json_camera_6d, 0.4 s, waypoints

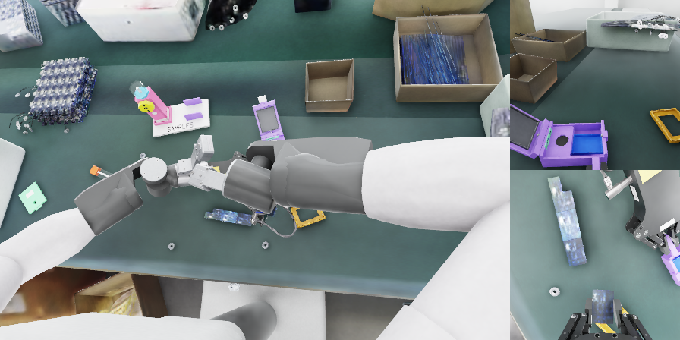R 26 86 678, 13 26 96, 40 -90 19, 26. L 15 -8 780, 95 -9 28, 20 91 -37, 10. Camera 737, -18 -33 -92
{"right": {"position": [0.026, 0.086, 0.678], "rotation": [-0.907, -0.358, 0.222, 0.400, -0.898, 0.186], "gripper": 0.026}, "left": {"position": [0.015, -0.008, 0.780], "rotation": [0.223, -0.405, -0.887, 0.196, 0.910, -0.366], "gripper": 0.010}}

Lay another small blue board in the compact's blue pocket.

{"right": {"position": [0.037, 0.038, 0.663], "rotation": [-0.739, -0.666, 0.105, 0.673, -0.738, 0.056], "gripper": 0.015}, "left": {"position": [0.015, -0.008, 0.780], "rotation": [0.223, -0.406, -0.886, 0.197, 0.909, -0.367], "gripper": 0.000}}
